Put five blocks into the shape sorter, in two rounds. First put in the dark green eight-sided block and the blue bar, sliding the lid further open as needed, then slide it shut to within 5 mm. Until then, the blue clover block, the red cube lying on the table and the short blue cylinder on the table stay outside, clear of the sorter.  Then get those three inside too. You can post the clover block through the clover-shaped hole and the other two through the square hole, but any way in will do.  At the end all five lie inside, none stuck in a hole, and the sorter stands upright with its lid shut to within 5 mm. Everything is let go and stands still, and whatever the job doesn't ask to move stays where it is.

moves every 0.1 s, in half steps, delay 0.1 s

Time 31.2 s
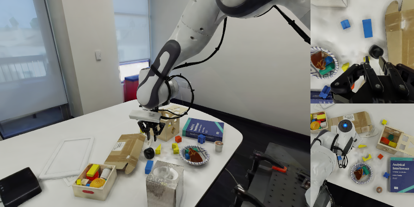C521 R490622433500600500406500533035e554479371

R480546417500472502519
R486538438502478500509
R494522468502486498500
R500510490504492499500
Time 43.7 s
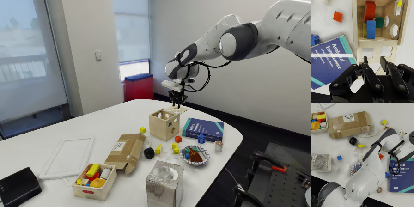C521 R530610512491599509427488567037e575507400

R492498480
R493496482
R497496483
R499496485
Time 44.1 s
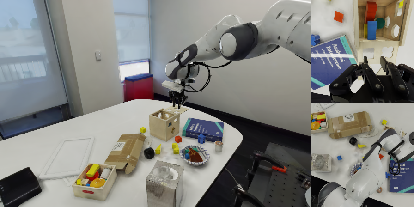C521 R529611512491599508427488567037e575506400

R502494488
R503494493
R503496496
hold
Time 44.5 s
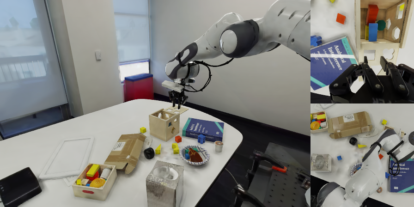C521 R529610510491599508426488566037e575504399

hold
R500504502
R499502504
R499502504
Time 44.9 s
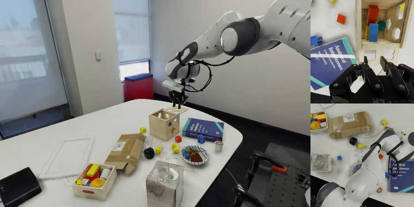C521 R529610510491599508426488566037e575503399

R499500504
R499500504
R499500504
R499500504
R499512506502500500463
R497522507502502502463
R497532507502502502466
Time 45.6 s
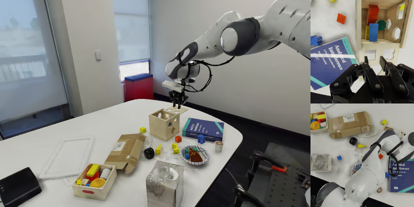C521 R529610510491599508426488566029e575503399

R499544506500502502476
R499550506500502502486
R498550508500502502495
R491544504
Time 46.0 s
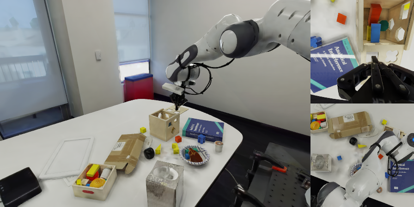C521 R530614509491599508426488566000e575505399

R484538499
R472526486
R464518477
R456512463
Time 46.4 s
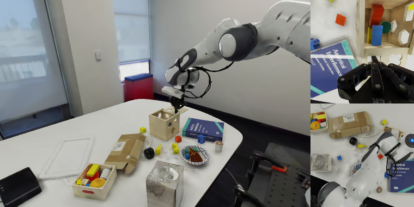C521 R528618508491599508426488566000e574507399

R454510452
R454506444
R457506439498506500500
R460504435498506500500
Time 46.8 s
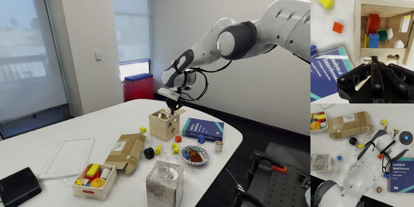C521 R521619504490599509425486564000e571506398

R461502437498508500500
R463500440498508500500
R463498440498508500500
R470496447498508500500
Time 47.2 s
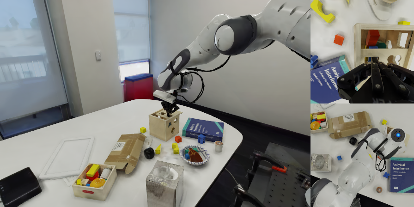C521 R514620496490599509424486564000e568502395

R475496452498508500500
R481496462498508500500
R488496467498508500500
R494496476498508500500
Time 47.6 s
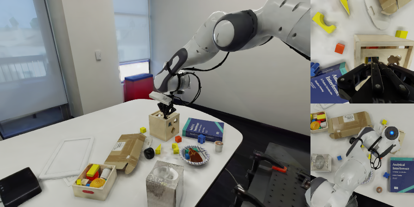C521 R509620490490599509424486564000e565499393

R501496484498508500500
R504496489498508500500
R506496491498508500500
R505496493498508500500
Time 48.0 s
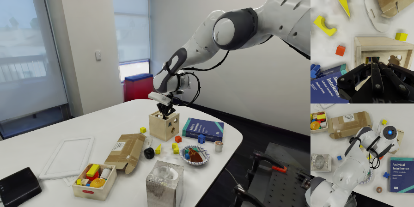C521 R509620489490599509425487564000e565498392

R503496494
R503496496
hold
hold
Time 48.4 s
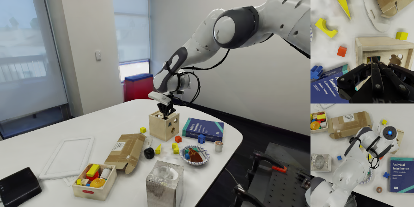C521 R509620488490599508427487567000e565497392

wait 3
R502488502
R505474507
R509452504
R518434501501500496500
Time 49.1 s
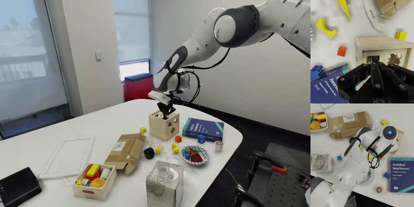C521 R509618488490599509427486567000e565496391

R558440485500502492500
R594452469498506489500
R640486452497510483500
R670514442498514479500
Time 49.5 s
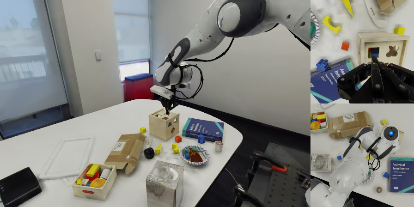C521 R515611488492599510428488568000e567488389

R681542438501516476500
R682556434503518474500
R670566435505516476500
R658570441506514479500
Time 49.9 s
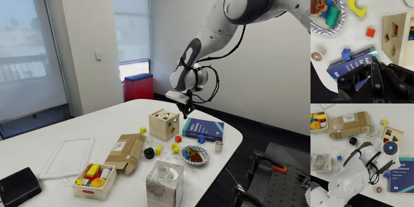C521 R542617480505599509434497575000e569480386

R623558455505510487500
R594548469504506491500
R551526488503502494500
R522512502
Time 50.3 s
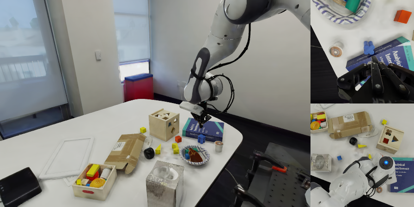C521 R562626471513599509439501579000e570480386

R504504513
R497500516
R497500518
R497500516
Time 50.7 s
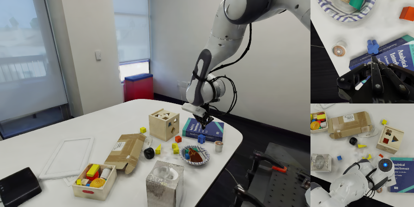C521 R564627470514599510439501579000e570479386

R497502514
R498502512
R498504508
R501506506
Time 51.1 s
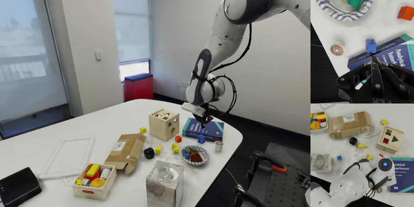C521 R563627472514598511438500578000e570480386

R501506504
R502508502
R502506500
R502504500
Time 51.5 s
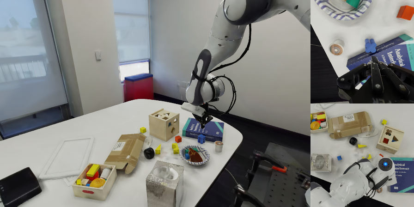C521 R563627472514598511438500578000e570480386

hold
hold
hold
hold
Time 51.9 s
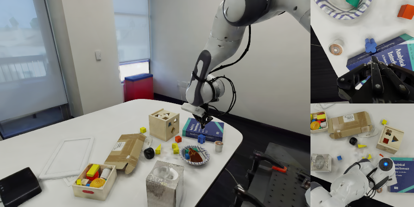C521 R564628473514598511438500579000e570481387

hold
hold
R494512497500500500540
R492524498500500500540
R488536498500500502540
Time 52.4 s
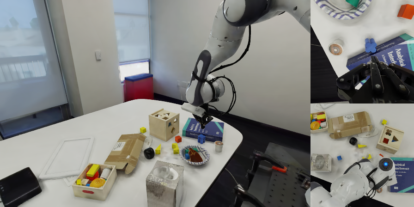C521 R564628473514598511438500579007e569481387

R484546497500500502535
R484552497502500502526
R486554499502500502517
R487552504504500503508
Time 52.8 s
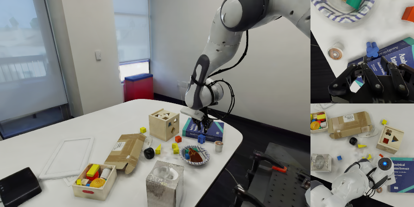C521 R563633471515598509438502578043e568484388

R489552506
R491546504
R491544502
R491530502503502505500
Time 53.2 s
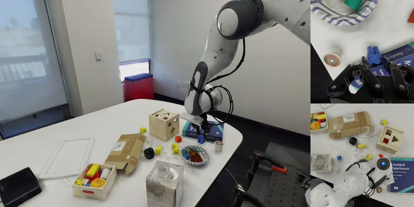C521 R563640470516598509438503578047e567489390

R491518504503502505500
R491508506503502505500
R490504508503502505500
R491504506503502505500
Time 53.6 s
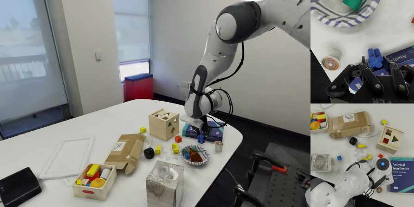C521 R563643470516598509438503578047e567491391

R493504503
R496504501
R498504500
hold
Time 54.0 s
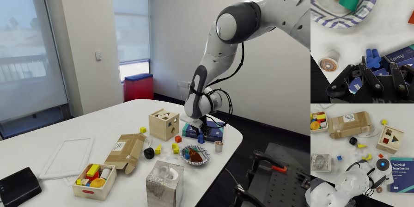C521 R562643471514598511439501579047e567492391

hold
hold
hold
hold
R500498500500498500460
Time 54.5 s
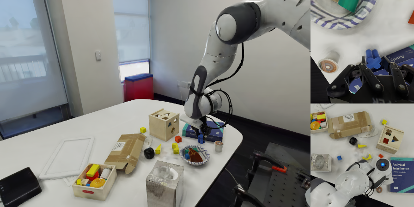C521 R562643471514598511439500579047e567492391

R500498500500498500460
R500498500500498500460
R500498498500498500464
R500498498500498500464
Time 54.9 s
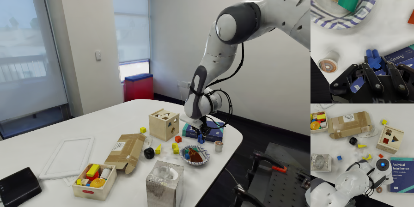C521 R561643471514598511439500579036e567492391

R500498498500498500464
hold
hold
hold
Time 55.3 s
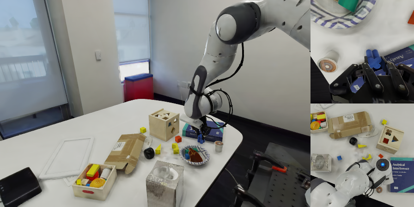C521 R561643471514598511438500579036e567492391

hold
R500488498500498500490
R500476498498494500490
R500462498498492500490
R498448498498490502490
R499438496496486501490
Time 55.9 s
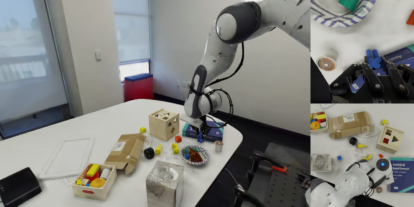C521 R561642472513598512436500577036e567491391

R500432492496484501490
R491416492494474501490
R487404495492464498490
R469386502490448498490
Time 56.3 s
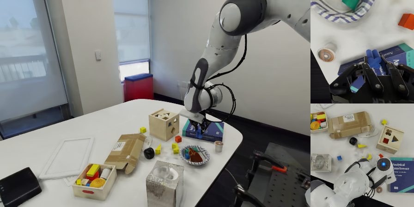C521 R559634474511599513429498570036e569486389

R456374506488436500490
R441376511488424500490
R433384518490418500490
R426402526492414498490
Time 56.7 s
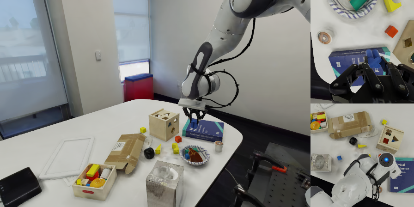C521 R550618476505599513410499544036e575477387

R420418533494412497490
R415436540496412497490
R410450545498412498490
R406462551501412496490
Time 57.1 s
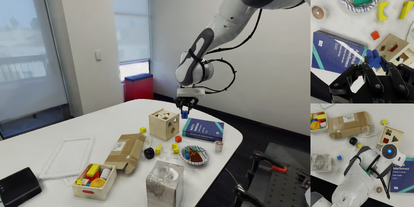C521 R536605481497599512400497500036e580473387

R401474558503414496490
R394492565505416497490
R386506571505418497490
R381526577507426495490
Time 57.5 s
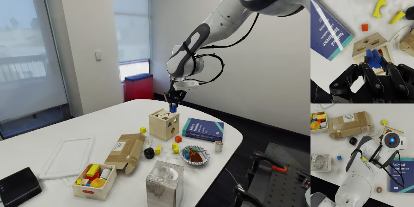C521 R519599486490599512410496457036e580478390

R378542580507432495490
R405558571507450495490
R431570560505466495490
R463560544505482495490
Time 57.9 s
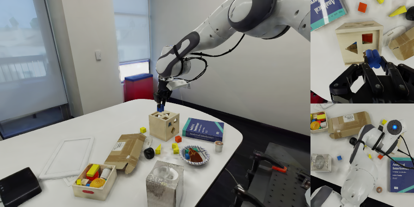C521 R502602494485598511429497430036e576492396

R484540531503490494490
R497520524503496493490
R503506517502498492490
R504502511502500492490
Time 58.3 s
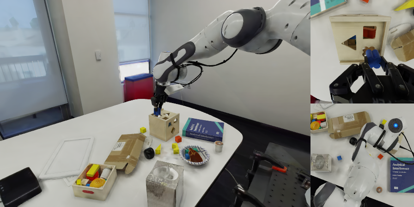C521 R499607497483598511433497426036e574502398

R505504507502500492490
R503506505501500494490
R502508502
R502508500
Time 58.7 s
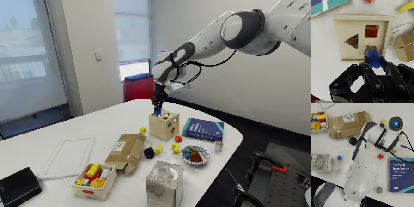C521 R499607498486598512434499425036e573503398

R502504500
hold
hold
hold
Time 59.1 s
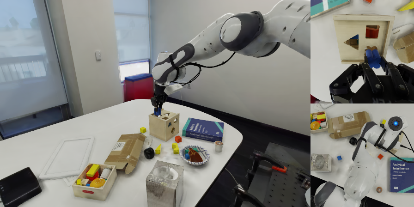C521 R499608499486598512434500425036e573504398

hold
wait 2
R504498499500502498490
R504498499
R504502499
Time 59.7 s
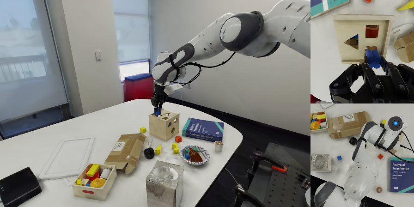C521 R499608499486598512433500426036e573504398

R506508499
R506512499
R504516499
R502518498
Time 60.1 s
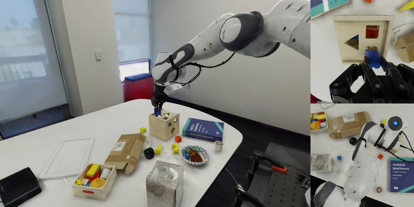C521 R499608499487598512433500426036e573504398

R502520498
R502520498
R502518500
R500518502
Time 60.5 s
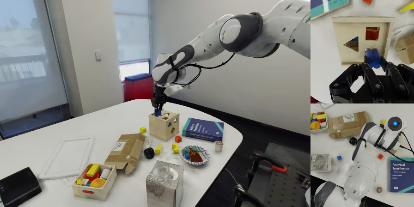C521 R500610498487599511433500426036e572505398

R499520504
R499516504
R497516504
R497516504
R497516504
R497516504
R497516504
R497516504
R499516504
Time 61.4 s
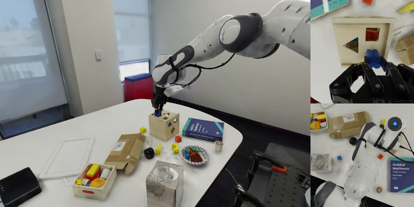C521 R500611498488599511433500426036e572505398

R499516504
R500516502
R500516502
R500516502
R500516500
R500504500
R500492500
R499484504
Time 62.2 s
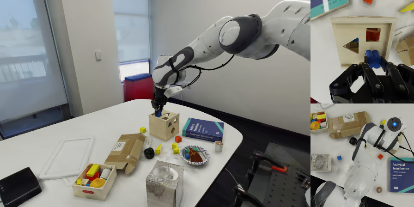C521 R500613498488599512433500426036e572506398

R499474504
R499480504
R499486504
R500490502
R500494502
R499494504
R499492504
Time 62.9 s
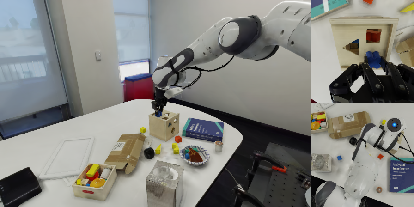C521 R500614498488599512433500426036e572507399

R497490504
R497488506
R497486506
R497484506
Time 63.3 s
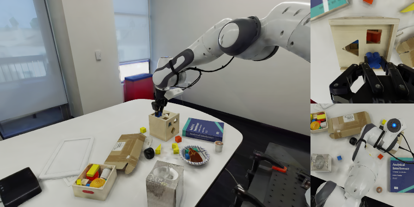C521 R500615498488599512433500426036e572508399

R497484506
R497482506
R497484504
R500488502
R500492498
R502492498
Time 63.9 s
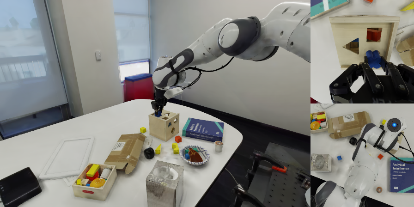C521 R499614499487598512433501426036e572508399

R502492498
R502492498
R503494496
R503494496
R503496496
R503498496
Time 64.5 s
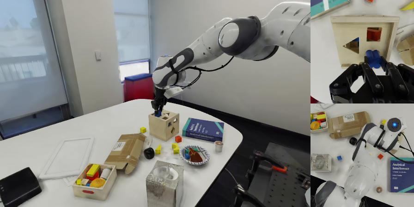C521 R499613499487598513433501426036e572507399

R503500494
R503502494
R503502494
R503502494
R503502494
R501502494
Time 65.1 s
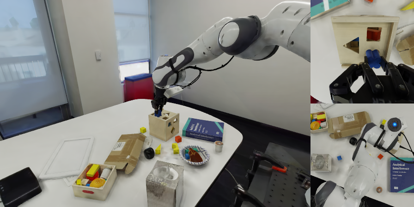C521 R500612499487598513432501426036e572507399

R501502496
hold
hold
hold
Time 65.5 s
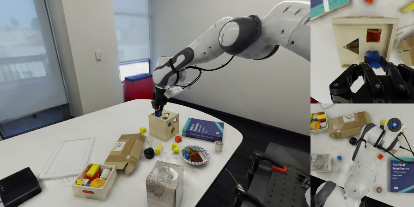C521 R500613499488598512433501426036e572507399

hold
R498500500500500502514
R498500500500500502509
R498500500500500502509
hold
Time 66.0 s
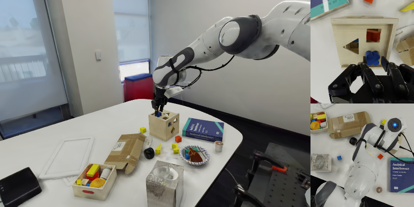C521 R500613499487598512432500426043e572507399

hold
hold
hold
hold
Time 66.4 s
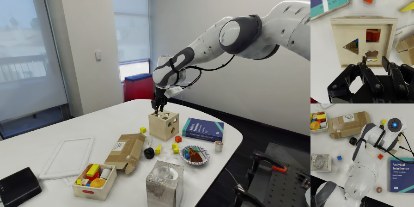C521 R500613498487598512432500426044e573506399

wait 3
R500482500
R500464500500502500500
R527452479496508497500
R551448457493516495500
R590466426485530491500
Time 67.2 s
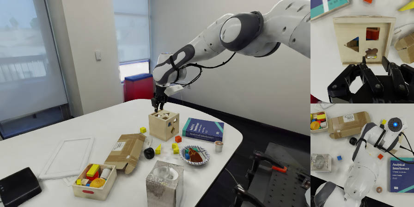C521 R500609498487598512432500427044e574502398

R619482403480544486500
R636508390481552484500
R643526383481556482500
R617544403487546483500
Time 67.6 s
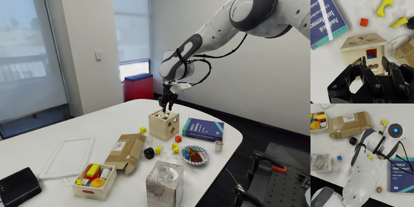C521 R515607487493600504420497440044e578489396

R588554424492536488500
R550580455497522493500
R521604478501514496500
R505606497502510498500
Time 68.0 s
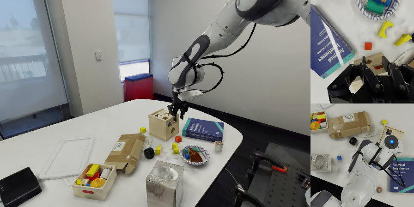C521 R529616475499600498412498452044e581483394

R494606511504508499500
R490576518505506497500
R487548526507506497500
R484522531507506497500
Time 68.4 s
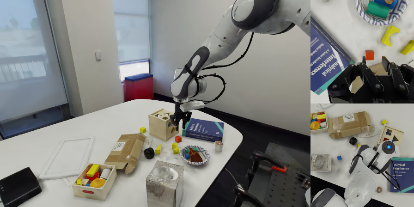C521 R531629471499600497411498454044e580488396

R484510531507506497500
R486508530507504497500
R486510528505504497500
R487512524505504497500
